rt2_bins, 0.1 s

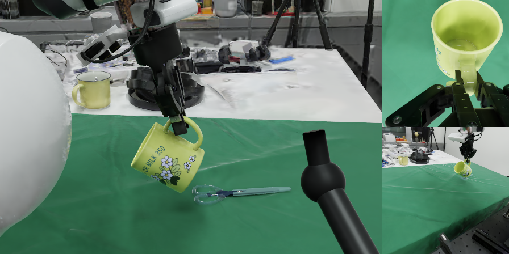R 495 -146 157, -3 -26 -97, 100 -2 -3, 18. Camera -217 -205 464, 92 5 -40, 6 -100 0

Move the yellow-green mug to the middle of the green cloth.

0 133 137 128 117 128 131 254
